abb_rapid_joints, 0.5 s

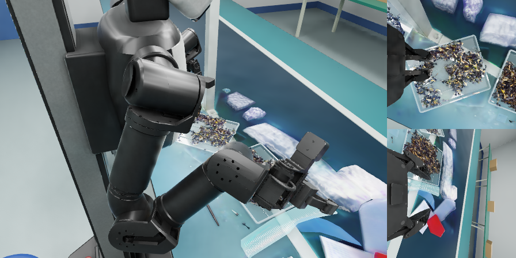R joints 20 -8 -27 -154 19 71 60, 372 -335 225, 77 21 -60, 27 -96 1, 92. L joints -40 86 -72 -131 45 55 -15, 264 331 43, 8 -16 -98, -88 -47 0, 16. Camera -92 -696 812, 25 75 -61, 95 -32 0
T_ROB_R: MoveAbsJ [19.7,-7.9,-27.0,-153.7,18.9,70.9,59.8], vmax, fine, tool0;
T_ROB_R: g_MoveTo 92.4;
T_ROB_L: MoveAbsJ [-39.8,85.7,-71.7,-130.9,44.8,55.3,-15.4], vmax, fine, tool0;
T_ROB_L: g_MoveTo 16.1;

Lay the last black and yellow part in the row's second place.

T_ROB_L: MoveAbsJ [-39.2,81.8,-72.1,-128.1,44.2,56.0,-14.1], vmax, fine, tool0;
T_ROB_L: g_MoveTo 16.8;
